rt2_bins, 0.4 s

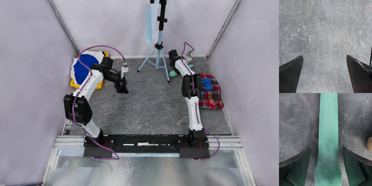R 579 -292 32, 41 -57 -71, -87 -48 -12, 62. L 314 118 196, 3 -79 -61, -97 -18 19, 83. Camera -168 1 957, 49 4 -87, 1 -100 -4

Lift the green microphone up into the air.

0 128 128 127 128 128 128 68 128 128 128 128 128 128 0
